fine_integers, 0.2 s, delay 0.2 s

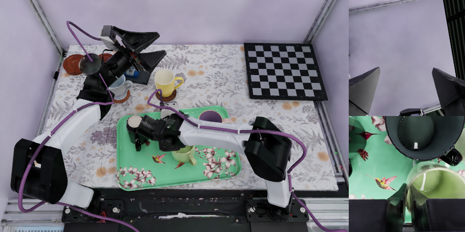R 217 41 83, 53 1 -85, 7 -100 2, 7. L 372 71 406, 63 -73 26, -24 13 96, 88. Camera -182 7 948, 51 2 -86, 0 -100 -3
21698,4149,8324,30141,1086,8618,671,37241,7069,40633,12763,4048,6909,8811

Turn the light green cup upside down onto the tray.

22392,4102,16009,30623,715,9173,0,37225,7062,40639,12763,4039,6906,8860
